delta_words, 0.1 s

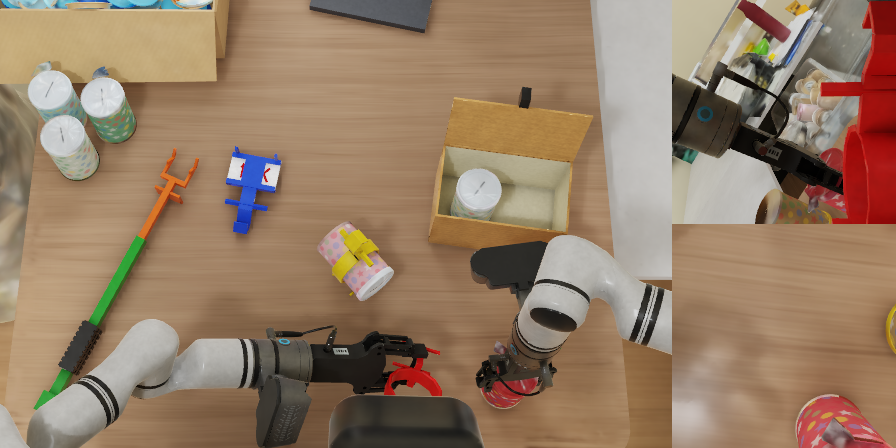R 228 1252 233, 1 100 -9, 99 0 12, 57. L 91 1199 242, 93 35 6, -27 80 -54, 41. Camera 1324, 0 94 34, 100 0 0

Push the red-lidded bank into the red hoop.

R up 9 tipaway 0 close 17 L right 0 tipaway 0 close 41
